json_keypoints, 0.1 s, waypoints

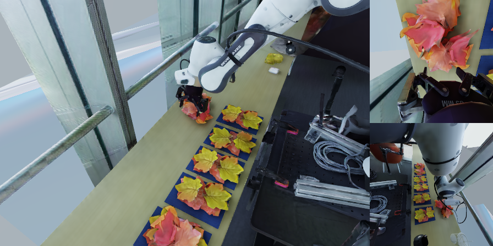R 710 -40 45, 15 4 -99, -99 8 -15, 90. Camera 345 637 682, 37 -64 -68, -87 -50 0
{"arm": {"points": [691.0, -44.1, 163.6, 763.6, -44.3, 53.4, 655.4, -35.2, 36.9]}}

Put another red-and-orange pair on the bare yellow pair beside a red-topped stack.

{"arm": {"points": [693.1, -42.6, 161.1, 768.2, -46.9, 52.7, 660.5, -38.1, 33.3]}}
